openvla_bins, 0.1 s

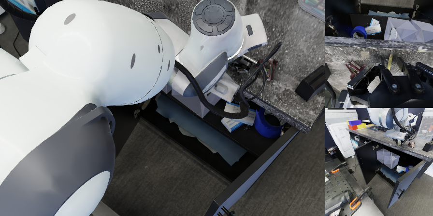R 168 -121 879, 24 9 97, -84 -48 25, 36. Camera 733, 0 -47 -88

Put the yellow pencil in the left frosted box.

128 128 128 128 128 128 109
